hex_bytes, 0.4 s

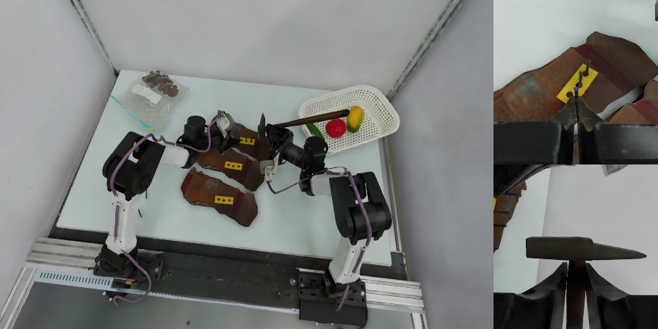R 90 791 536, -81 9 58, -7 -100 6, 20. L -17 901 571, 86 27 44, 46 -2 -89, 2. Camera 955, 2 89 46, 100 -2 0

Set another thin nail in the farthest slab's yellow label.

800800800800800800FFF7C88028067FE7E37F8FFF
